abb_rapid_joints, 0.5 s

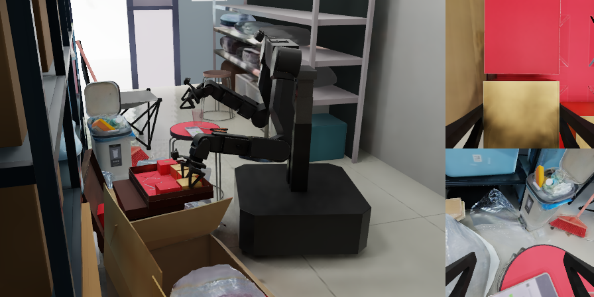R joints -9 8 1 -113 3 1 64, 580 -247 219, 84 -12 -52, -2 -98 19, 99. L joints 8 -19 11 89 11 11 -78, 525 423 67, 35 22 -91, 37 -92 -8, 80. Torso joints 220. Base. Camera 426 2026 790, -2 -94 -34, -100 3 0
T_ROB_R: MoveAbsJ [-8.7,7.8,1.1,-113.1,3.2,0.7,64.1], vmax, fine, tool0;
T_ROB_R: g_MoveTo 99.4;
T_ROB_L: MoveAbsJ [8.3,-19.3,10.6,89.4,10.8,10.5,-78.0], vmax, fine, tool0;
T_ROB_L: g_MoveTo 79.7;
Set_torso [220.0];
Set_base [0.0,0.0,0.0];

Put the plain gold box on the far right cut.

T_ROB_R: g_MoveTo 99.2;
T_ROB_L: MoveAbsJ [11.5,-21.3,6.6,96.5,9.3,15.3,-87.8], vmax, fine, tool0;
T_ROB_L: g_MoveTo 77.0;
Set_base [-0.1,0.1,0.0];
